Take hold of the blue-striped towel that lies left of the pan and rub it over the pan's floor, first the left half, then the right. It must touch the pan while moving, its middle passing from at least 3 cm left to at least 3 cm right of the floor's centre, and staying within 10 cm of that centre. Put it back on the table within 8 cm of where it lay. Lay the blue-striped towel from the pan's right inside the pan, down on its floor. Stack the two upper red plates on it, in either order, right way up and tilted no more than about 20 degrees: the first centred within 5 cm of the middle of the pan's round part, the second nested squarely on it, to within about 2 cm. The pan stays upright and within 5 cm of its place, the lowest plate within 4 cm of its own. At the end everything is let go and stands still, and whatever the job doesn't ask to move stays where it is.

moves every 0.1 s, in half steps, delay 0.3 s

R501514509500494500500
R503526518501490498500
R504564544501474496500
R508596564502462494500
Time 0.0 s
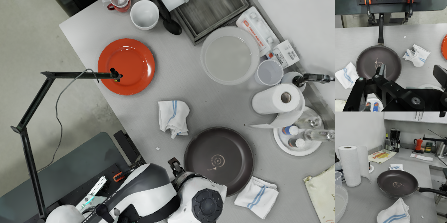C586 R505753211488599501451493587085e413662149

R510626583502450494500
R511642592501444496500
R514650597501440496500
R516652598501438496500
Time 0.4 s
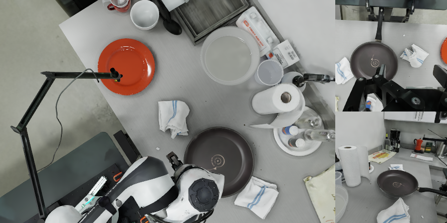C586 R505763218490600500439494579085e419660153

R518652599502438494500
R518650599502438494500
R519648601502438494500
R525648603500438494500
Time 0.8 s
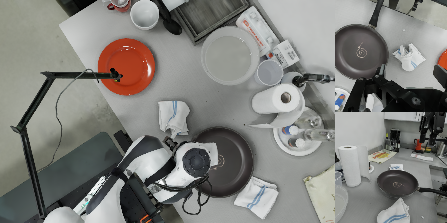C586 R506785232493600499418495557085e433659165

R528648606500438494500
R529650609500438494500
R528638600502444494500
R526624591501450496500
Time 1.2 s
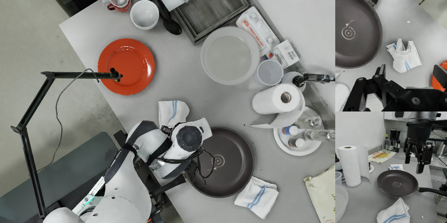C586 R506806246497600499405497531085e449664181

R523592569501462496500
R522564554501472496500
R520534536503482497500
R517514525503488497500
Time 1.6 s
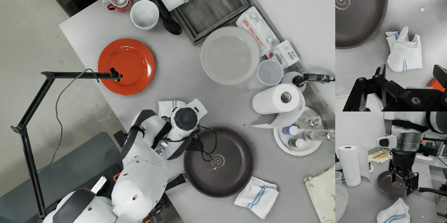C586 R507825257499600498400499506085e462673195

R514502515501492496500
R511498510501494498500
R509496510501494498500
R508498507
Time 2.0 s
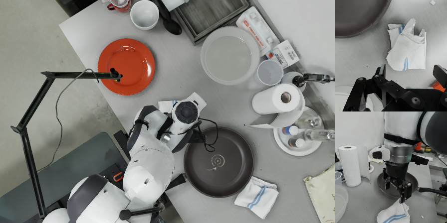C586 R509830261499600499400499501085e466678200

R506498506
R505500504
hold
hold
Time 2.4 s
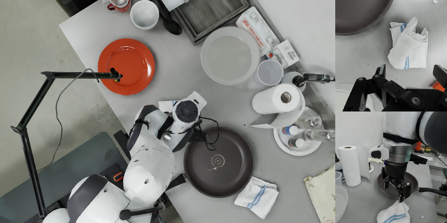C586 R509829262500600499400500499085e466678200

hold
hold
hold
hold
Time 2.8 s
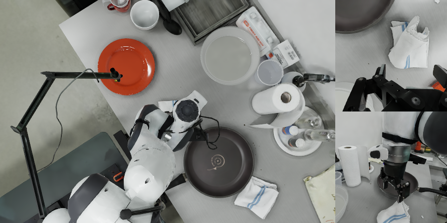C586 R510830262500600499400500498085e467678201

R499514497500498500500
R499530496500494500500
R499562496500490500500
R503590499502488501500
R506608502503490499500
R508614503503494499500
R511600506
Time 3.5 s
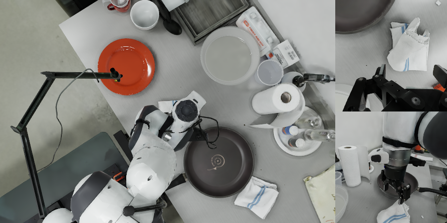C586 R509835261500600498400500494085e469682203

R513582506
R515562507
R513548506
R513538506
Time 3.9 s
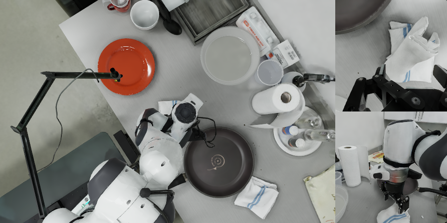C586 R508850261498600499400498491085e475690208

R511534504
R512524502500500494460
R514518503500500494460
R515512501500500494460
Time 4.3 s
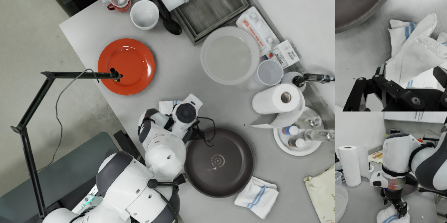C586 R508856261498600499400498491085e478696211

R515512499500502494460
R516512497500502494460
R513514494499502496460
R508516490499502496460
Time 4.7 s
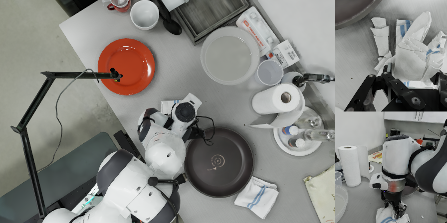C586 R508857262498600499400498490054e478696212

R508522488499502497462
R508522488499502497463
R508522488499502497463
R508522488499502497463
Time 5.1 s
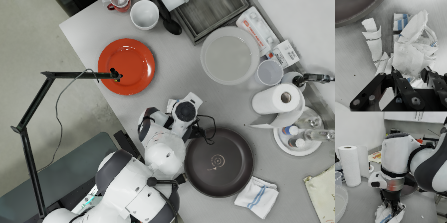C586 R509856263499600500400499490037e477696212

R508522488
R508522488
R506522487
R506522487
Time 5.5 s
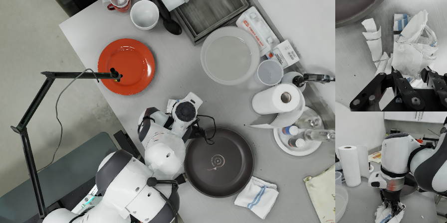C586 R509856263499600500400499490036e477696212

R506522487
R506522487
R506522487
R506524487
R506524487
R506522487
R506522487
R506524487
R506506487
R506490487
R506442487
R506394487
R512348477499496497490
R510314465498488499490
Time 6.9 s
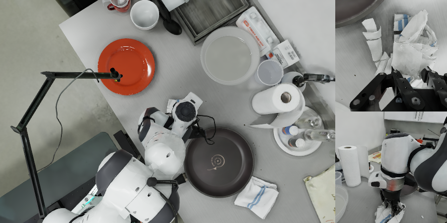C586 R509855263499600500400499490036e477694210

R524332434498466499490
R537366407498446499490
R548418387497432501490
R554458383497424501490
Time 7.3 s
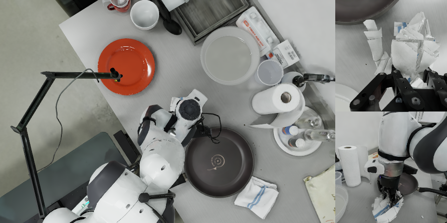C586 R514836264501600501401501484036e474685202

R556482388497420501490
R556492396497420501490
R556492401497418501490
R559492406498418499490
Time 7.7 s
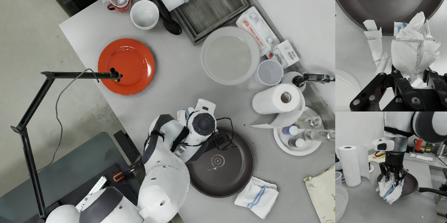C586 R524826251501600501411501454036e473677191

R557508412498420499490
R558524416497424501490
R544556439499440502490
R532580460501456503490
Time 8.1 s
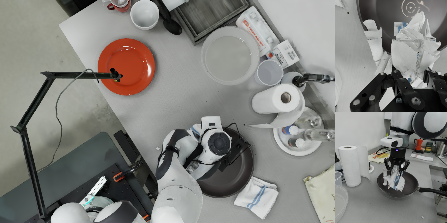C586 R536826233501600500442501419036e478678182

R517600487501474503490
R509610503502486501490
R507594511503492499490
R508576513
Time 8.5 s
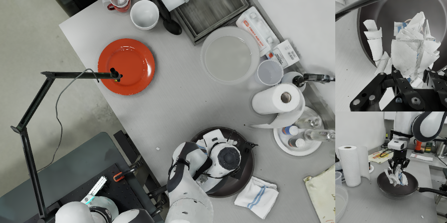C586 R542835223500600499465499406036e485682178

R509544511
R511520510
R510504508
R509498505
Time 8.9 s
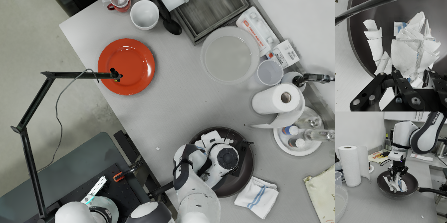C586 R541846224498600500468499405036e491689180

R505498504
hold
hold
hold
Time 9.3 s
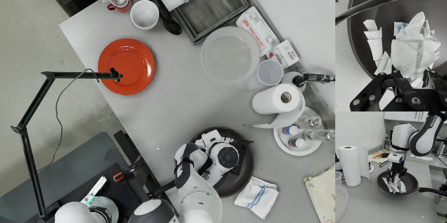C586 R542848224499600500468500405036e493691180

hold
hold
R497498497
R497498497
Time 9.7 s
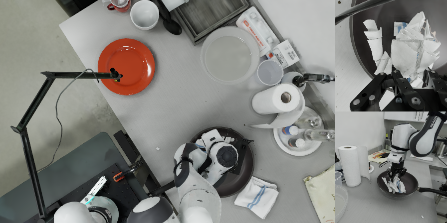C586 R543848225500600500469500405036e492692182

R497498497
R496498499
R496498499
hold
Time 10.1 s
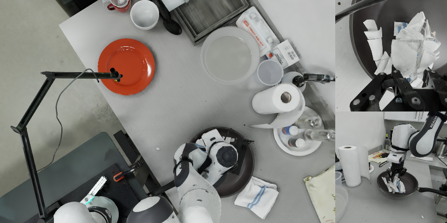C586 R543848225500600500468500405036e492691182

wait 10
R500506500
R500512500
R500516500
R502522501
R502526501
R504530501
R503534503
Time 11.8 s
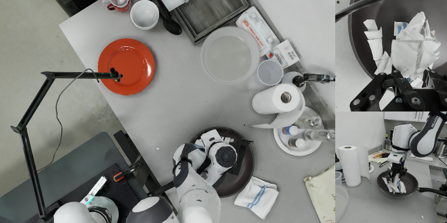C586 R542848225500600500468500405036e492691182

R504536506
R506538506
R508538507
R510538508
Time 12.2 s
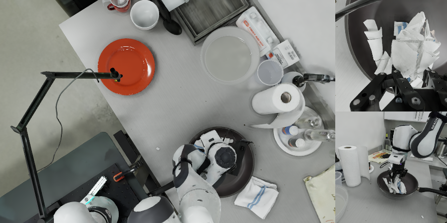C586 R542850224500600500468500405036e493692182

R511538510
R511540512
R513542513
R513540513
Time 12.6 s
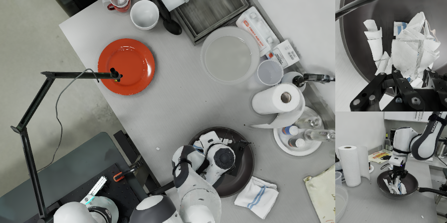C586 R541852223500600500468500405036e494694182

R513534511
R500500500
hold
hold
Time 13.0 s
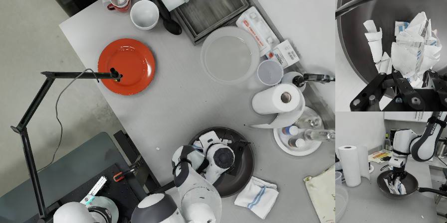C586 R541854223500600500468500405036e494695183

hold
hold
hold
hold
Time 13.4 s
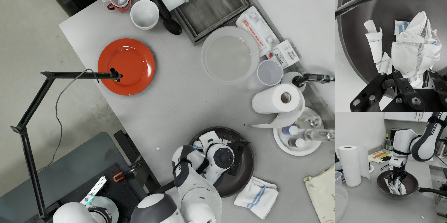C586 R541853223500600500468500405036e494695183

hold
hold
hold
R508502488
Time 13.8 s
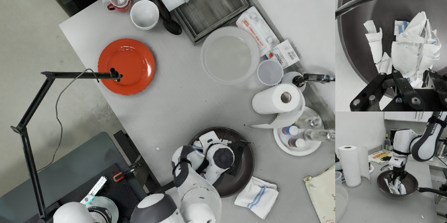C586 R541853223500600500468500405036e494695183

R518502477
R531502458
R545502441
R553504429
